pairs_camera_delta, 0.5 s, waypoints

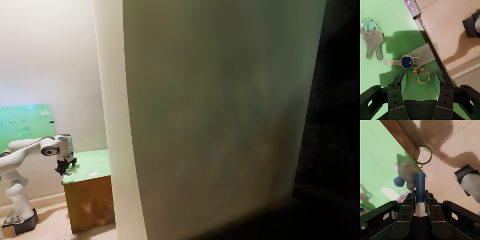R -984 443 1447, -24 91 35, -24 29 -93, 14. L -1095 458 1728, -4 96 27, -100 -5 3, 49. Camera 1476, 0 -97 -24

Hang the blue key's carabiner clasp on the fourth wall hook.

R: position x=+0 y=+1 z=+0 rotation rx=+0.0 ry=+0.0 rz=+0.2 grip=-13 | L: position x=-4 y=-1 z=+2 rotation rx=-0.2 ry=+0.2 rz=-0.4 grip=+1
